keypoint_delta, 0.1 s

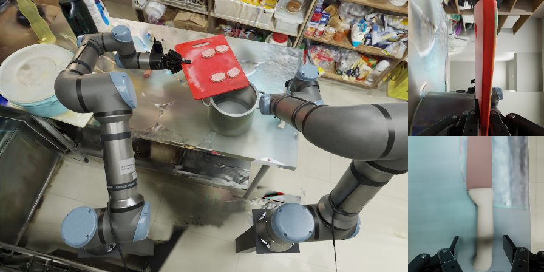R 384 996 623, 0 100 1, 95 0 -30, 67. L -62 841 813, 100 -3 -6, -3 -100 0, 9. Camera 1022, 1 89 46, 100 -1 0

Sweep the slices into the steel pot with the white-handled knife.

R501506501504500498494500500 L500500500500509500500491500
